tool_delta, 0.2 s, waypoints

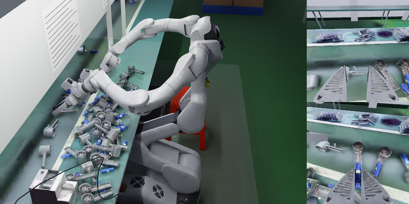R -440 1147 1683, -61 79 -8, -13 0 99, 16. L -529 1092 1526, -74 66 14, 19 1 98, 71. Base. Camera 1234, 0 56 83, 100 0 0

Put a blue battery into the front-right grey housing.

R513502520500500500493 L500500501500500500502 B500500500
